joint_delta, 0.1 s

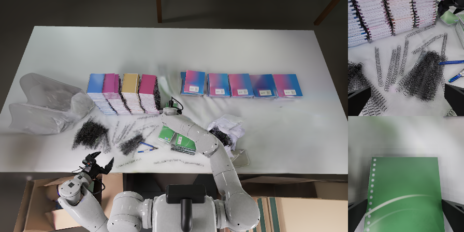R joints -15 -101 -34 -35 148 13 -43, 605 49 23, 54 -3 -84, -7 -100 -1, 81. L joints 121 -79 -152 -121 2 29 -82, 263 410 163, 75 -32 -58, -39 -92 0, 90. Camera 58 47 1235, 39 -1 -92, 0 -100 2

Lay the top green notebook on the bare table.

R484488495528495505511483
